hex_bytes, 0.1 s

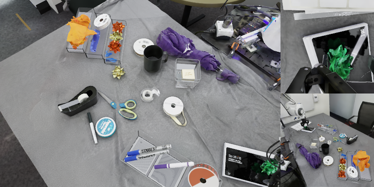R 443 734 78, 0 100 0, -49 0 -87, 73. Camera 777, 0 89 46, 100 0 0

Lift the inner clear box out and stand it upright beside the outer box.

8008008008008008002E2
